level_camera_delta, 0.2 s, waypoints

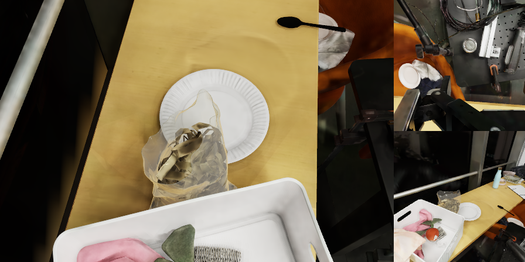R 446 331 456, 23 97 5, -11 8 -99, 88. Camera 729, 0 89 45, 100 0 0

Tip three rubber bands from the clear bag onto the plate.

R452524467469477500500
